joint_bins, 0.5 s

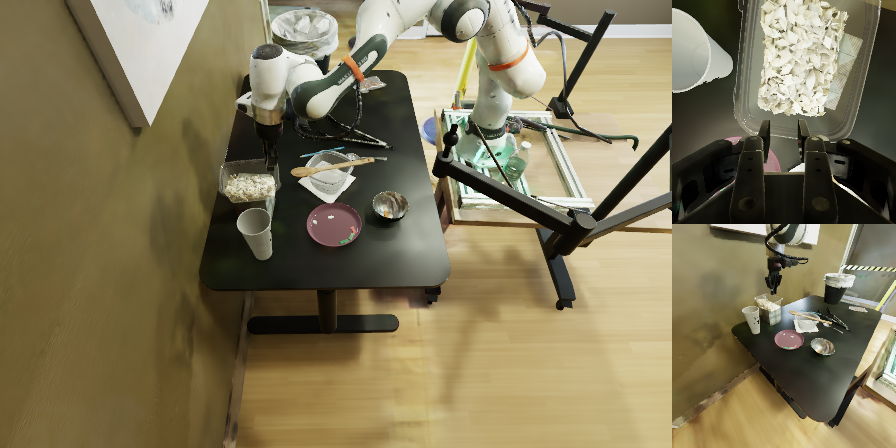R joints 21 37 0 -83 -1 128 2, 701 274 251, 11 4 -99, 32 -95 0, 29. Camera 464 1075 1037, 3 -60 -80, -100 -5 0

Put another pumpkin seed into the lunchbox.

131 107 132 83 127 144 124 84
